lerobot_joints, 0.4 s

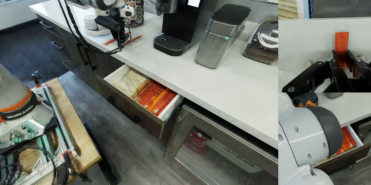R joints 7 15 7 -125 -3 141 5, 543 136 13, 0 0 -100, -18 98 0, 20. Camera 190 -531 451, 38 53 -76, 80 -60 -2
{"j1.pos": 7.2, "j2.pos": 15.5, "j3.pos": 6.6, "j4.pos": -125.0, "j5.pos": -2.8, "j6.pos": 141.4, "j7.pos": 4.5, "grip.pos": 22}

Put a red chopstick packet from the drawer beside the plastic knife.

{"j1.pos": 6.8, "j2.pos": 13.2, "j3.pos": 6.9, "j4.pos": -125.6, "j5.pos": -2.0, "j6.pos": 139.8, "j7.pos": 3.7, "grip.pos": 42}
